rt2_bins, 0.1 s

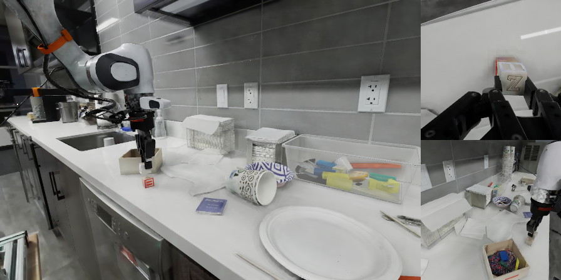R 404 99 73, -1 -1 -100, 14 99 -1, 30. Camera 152 -517 294, 62 75 -23, 76 -65 -4

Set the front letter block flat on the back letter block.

0 128 128 126 128 128 128 255
